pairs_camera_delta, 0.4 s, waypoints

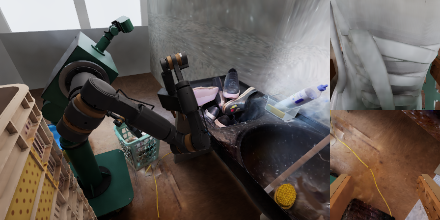R 69 32 780, 26 72 64, 81 20 -55, 43. L -217 256 1415, 40 73 55, 63 21 -75, 65. Camera 499, 0 -83 -57

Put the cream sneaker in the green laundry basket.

R: position x=+1 y=+0 z=+0 rotation rx=-0.3 ry=+0.7 rz=+0.0 grip=+1 | L: position x=+1 y=+3 z=+2 rotation rx=+0.3 ry=+0.0 rz=+0.2 grip=-41
